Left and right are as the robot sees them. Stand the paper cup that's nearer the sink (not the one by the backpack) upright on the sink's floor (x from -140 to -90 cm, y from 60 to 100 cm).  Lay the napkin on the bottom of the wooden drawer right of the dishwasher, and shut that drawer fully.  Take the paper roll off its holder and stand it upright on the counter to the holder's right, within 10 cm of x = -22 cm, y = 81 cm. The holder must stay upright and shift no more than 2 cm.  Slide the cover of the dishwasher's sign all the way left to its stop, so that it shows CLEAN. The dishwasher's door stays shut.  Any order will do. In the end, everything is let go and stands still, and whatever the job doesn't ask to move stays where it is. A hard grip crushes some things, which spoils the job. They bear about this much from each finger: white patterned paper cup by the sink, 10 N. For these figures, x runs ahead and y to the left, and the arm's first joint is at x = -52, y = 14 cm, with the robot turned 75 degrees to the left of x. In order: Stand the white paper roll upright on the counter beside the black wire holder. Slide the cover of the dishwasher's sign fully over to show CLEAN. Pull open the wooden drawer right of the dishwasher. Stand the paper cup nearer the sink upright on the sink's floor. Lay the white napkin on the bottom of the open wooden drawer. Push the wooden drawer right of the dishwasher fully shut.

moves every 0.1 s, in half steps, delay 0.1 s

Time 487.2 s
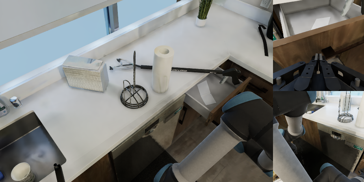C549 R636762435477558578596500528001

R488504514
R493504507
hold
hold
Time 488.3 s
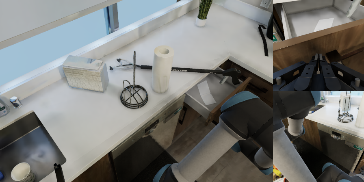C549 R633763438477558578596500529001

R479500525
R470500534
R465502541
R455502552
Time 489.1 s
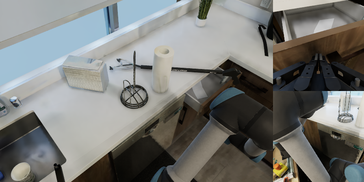C549 R619763455477558578596500528001

R442502564
R442502564
R440502562
R443502560
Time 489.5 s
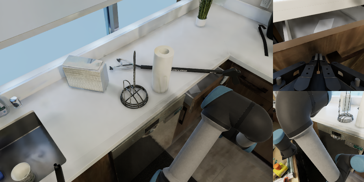C549 R608763467477558578596500528001

R445502558
R458502546
R466502535
R475502525
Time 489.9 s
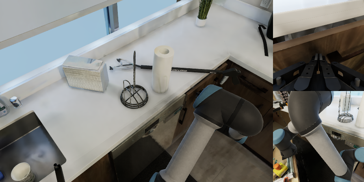C549 R601763475477558578596500529001

R475502525
R479502521
R480502519
R487502512
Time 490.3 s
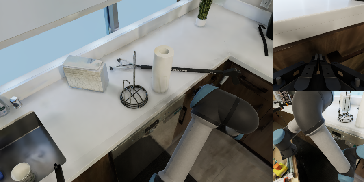C549 R597763479477558578596500528001

R493502507
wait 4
R496502501
R496502501
R496500503
R496500503
R496500503
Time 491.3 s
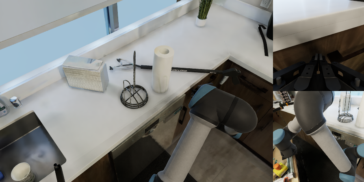C549 R596763481477558578596500529001

R496500503
R499500504
R497500504
R496500503
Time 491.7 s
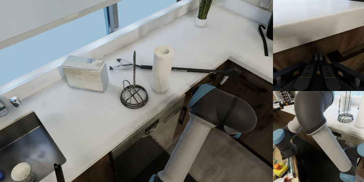C549 R595763481477558578596500529001

R500500500
R500500500
hold
R501498496
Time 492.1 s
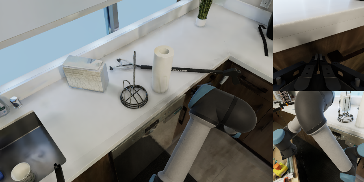C549 R595764481476558578596500529001

R504496499
R504496499
R504496499
R504496499
R509496493
R516496484
R530492466500500500514
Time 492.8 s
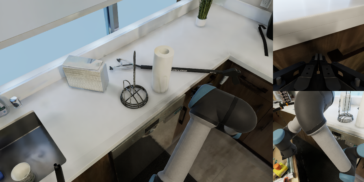C549 R596764479477558578596500529001

R538486453
R542466436500500500529
R539450426500500500518
R538438420500500500540
